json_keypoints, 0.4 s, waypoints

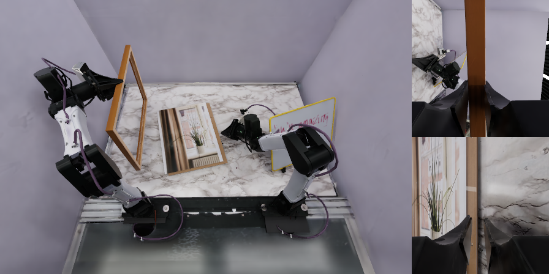R 377 -65 41, 65 57 -50, 16 -75 -65, 18. L 382 352 385, 66 -75 -6, 3 -5 100, 20. Camera -112 42 853, 49 -1 -87, -1 -100 0
{"right": {"points": [298.7, -133.7, 101.1, 373.8, -50.8, 53.5, 379.8, -79.4, 28.7]}, "left": {"points": [302.9, 441.6, 392.7, 382.9, 350.8, 405.4, 381.7, 353.0, 365.4]}}

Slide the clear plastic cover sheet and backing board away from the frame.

{"right": {"points": [292.3, -118.7, 80.1, 367.7, -36.7, 31.5, 373.4, -65.8, 6.6]}, "left": {"points": [303.6, 442.0, 392.0, 382.5, 351.1, 395.1, 382.1, 352.3, 375.2]}}
